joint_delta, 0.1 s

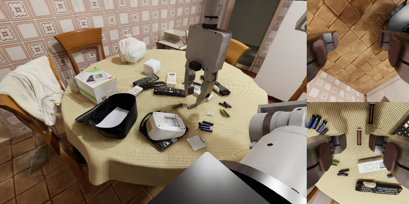R joints 49 38 142 84 -63 98 -57, 342 -497 63, -1 0 -100, 98 -20 0, 63. L joints -149 -74 112 -107 -69 149 -22, 440 433 -68, -8 -3 -100, -67 -74 7, 102. Torso joints 24. Base. Head -38 39. Camera 44 -36 451, 62 -48 -63, -61 -79 0

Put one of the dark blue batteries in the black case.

R494493494511494485506469
